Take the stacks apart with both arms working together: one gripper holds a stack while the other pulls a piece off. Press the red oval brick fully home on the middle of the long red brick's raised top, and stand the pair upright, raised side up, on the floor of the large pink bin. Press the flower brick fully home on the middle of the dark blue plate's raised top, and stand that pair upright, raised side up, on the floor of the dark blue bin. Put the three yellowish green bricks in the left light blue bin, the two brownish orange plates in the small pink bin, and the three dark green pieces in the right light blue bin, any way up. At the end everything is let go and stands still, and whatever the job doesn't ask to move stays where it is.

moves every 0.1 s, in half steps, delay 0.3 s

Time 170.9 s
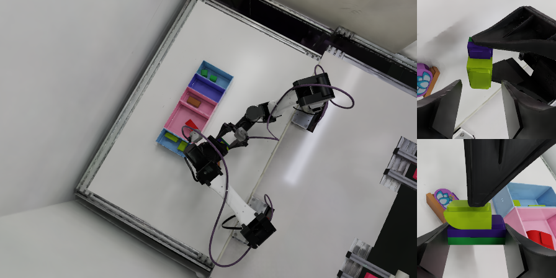C583 R516802276431512428429469563063 L513794273520578559568446549053

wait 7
L504504498502502499500
L506512499503504501500
L509520500
L512524501504504498500
L517532499501506497500
L520532496500506496500
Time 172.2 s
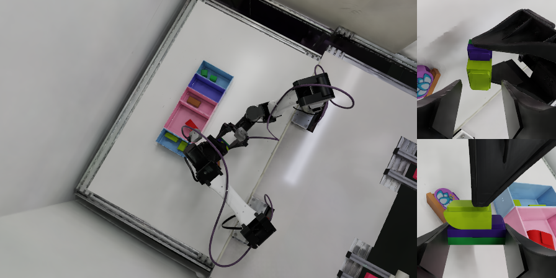C583 R516802276431512428429469563063 L513794274519577560569446548053

L522530499500506496500
L522532501498504495500
L522532501498504495500
L522530499498504495500
L519530494497502493500
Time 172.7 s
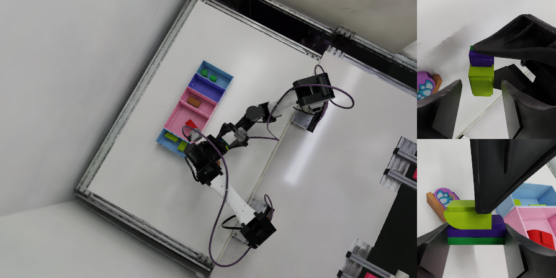C583 R516802276431512428429469563063 L512796276518576562570446546053

L516528491495502494500
L517526490494502492500
L517524490494502492500
L517524490494502492500
L516522491495502494500
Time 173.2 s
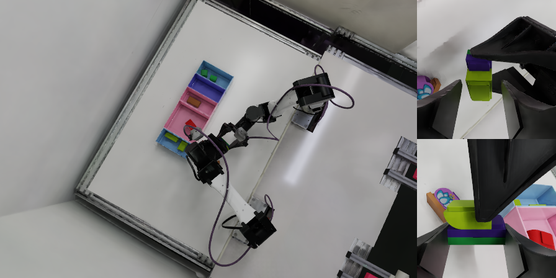C583 R516802276431512428429469563063 L513796277518576563571446545053

L513518494496502495500
L508510499
L503504501
hold
hold
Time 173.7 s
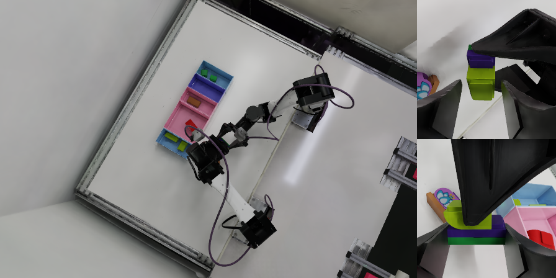C583 R516802276431512428429469563063 L515799275520577561570446546053

hold
hold
hold
hold
hold
L498498501502500499468
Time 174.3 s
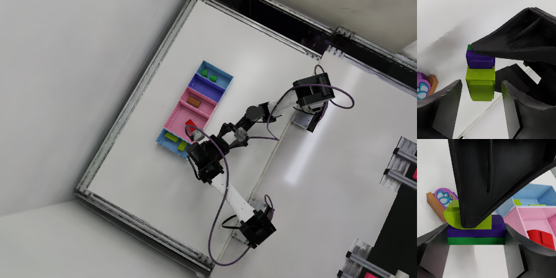C583 R516802276431512428429469563063 L515800275521577561570445546053

L498498501502500499468
L498498501500500500477
L500500500500500500491
L500500500500500500491
L500498500500500500491
hold
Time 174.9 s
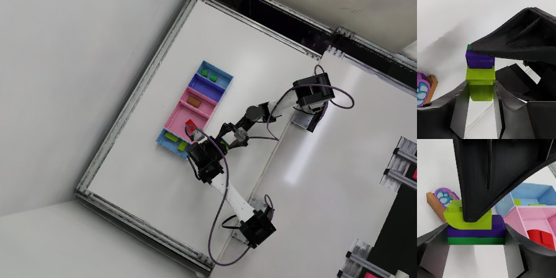C583 R516802276431512428429469563063 L515800275521577561570445546031

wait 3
L497490493
L494482487
L493474479
L493464475
R497500503 L490458472
R497502508 L486452469
R497506508 L467454471500502511490
R497510508502502495490 L450456472499502518490
R497506508 L429472488496502526490
R496502506 L420494503491506530490
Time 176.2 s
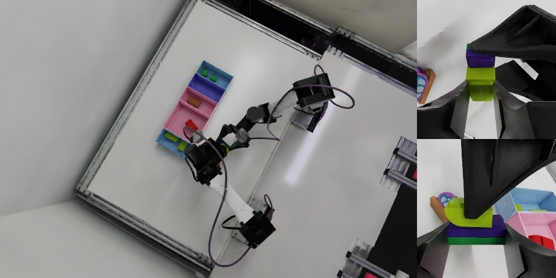C583 R517801274433510427428468562063 L515797273525576560567442546031

R496496502 L418516508485506531490
R497492499 L410530509481506530490
R497492499 L405530507482504532490
R497492499 L403522508484504533490
R497492499 L400522507483504536490
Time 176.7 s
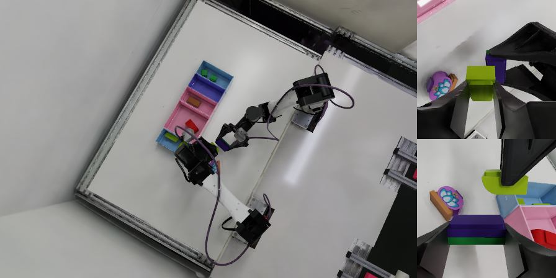C583 R517803275432513427427470562063 L502795274516579558574451546031

R497492499 L398522508483504536490
R497492499 L401520509483504536490
R497492499 L400520507483504536490
R497492499 L406518505484502533490
R497492499 L412514504486502532490
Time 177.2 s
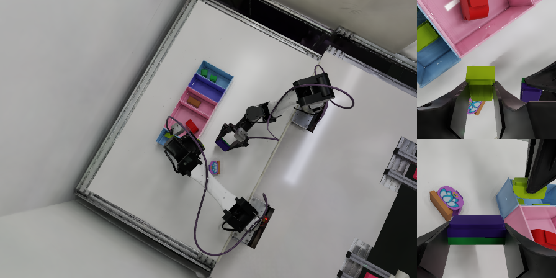C583 R517803275432513427427470562063 L487800278506584553580464547031

R497492499 L422510502487502530490
R497492499 L440502498489502525490
R497492499 L445498500493502523490
R497494499 L450496500492502521490
L452496500494500520490
